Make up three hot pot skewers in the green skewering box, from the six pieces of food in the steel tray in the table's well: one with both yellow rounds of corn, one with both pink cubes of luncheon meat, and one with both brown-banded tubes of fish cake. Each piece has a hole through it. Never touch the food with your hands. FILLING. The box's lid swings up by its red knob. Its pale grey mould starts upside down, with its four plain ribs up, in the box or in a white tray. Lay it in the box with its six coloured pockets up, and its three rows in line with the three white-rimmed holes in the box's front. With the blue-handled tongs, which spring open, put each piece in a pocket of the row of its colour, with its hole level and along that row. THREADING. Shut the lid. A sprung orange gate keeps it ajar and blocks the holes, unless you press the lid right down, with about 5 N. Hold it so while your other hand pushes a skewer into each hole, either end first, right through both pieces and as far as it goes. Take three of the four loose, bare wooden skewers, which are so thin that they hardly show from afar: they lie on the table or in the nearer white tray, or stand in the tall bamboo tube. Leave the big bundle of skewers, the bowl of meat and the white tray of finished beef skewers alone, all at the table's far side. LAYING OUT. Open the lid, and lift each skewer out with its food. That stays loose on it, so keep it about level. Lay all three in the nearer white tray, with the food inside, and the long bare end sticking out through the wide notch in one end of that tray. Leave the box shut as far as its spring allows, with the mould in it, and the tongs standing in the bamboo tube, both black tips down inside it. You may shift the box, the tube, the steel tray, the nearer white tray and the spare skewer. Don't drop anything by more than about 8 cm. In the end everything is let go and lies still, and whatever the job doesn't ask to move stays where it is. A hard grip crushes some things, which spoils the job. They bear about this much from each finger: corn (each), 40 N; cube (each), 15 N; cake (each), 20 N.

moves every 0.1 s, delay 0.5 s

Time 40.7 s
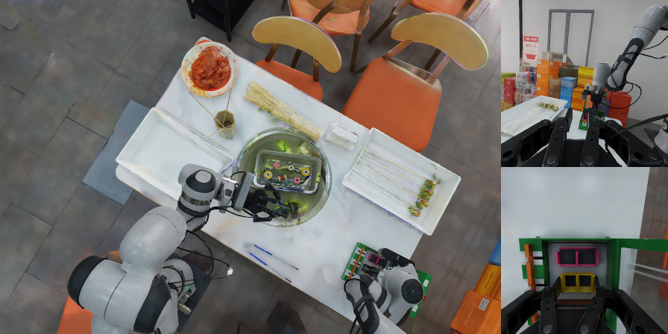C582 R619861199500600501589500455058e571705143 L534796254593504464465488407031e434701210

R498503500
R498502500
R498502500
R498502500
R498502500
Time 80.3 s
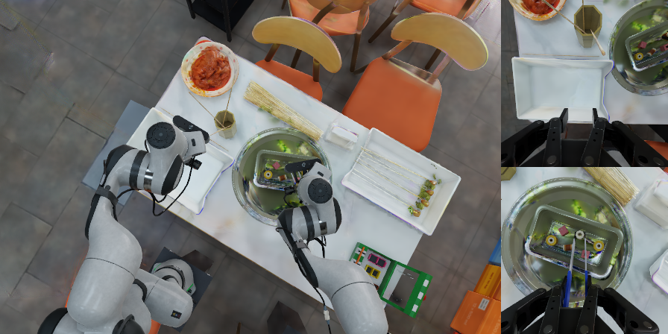C582 R549840279497599511598500519035e565716168 L449801298500600500585500448046e421700186

R534447441478487479500
R537452439477486478500
R540462438476485477500
R542468438475485477500
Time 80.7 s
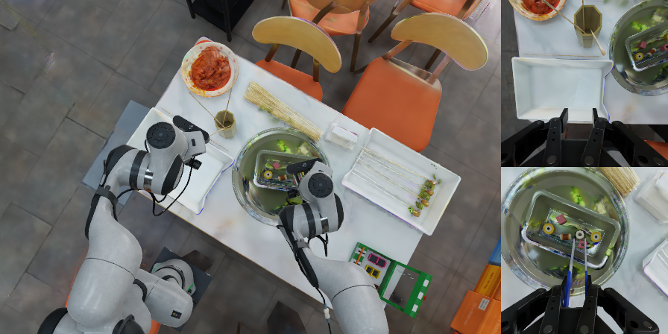C582 R553835273503600500597497525035e564715166 L449801298500600500585500448046e421700186

R543474439475484477500
R544477439475484477500
R544479438475484476500
R545479436475484476500
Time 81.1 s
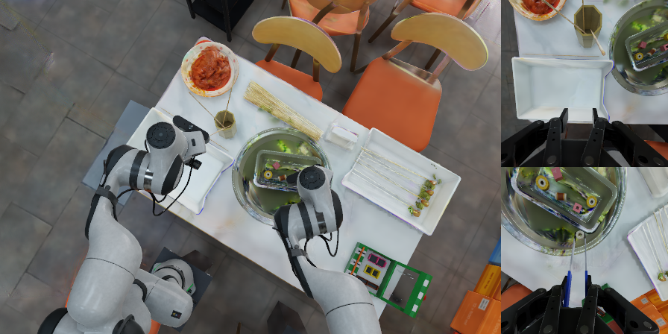C582 R563820254524594475590488542035e559710161 L449801298500600500585500448046e421700186

R545480435475483476500
R545481435475483476500
R545489434475482476500
R544497435475482476500
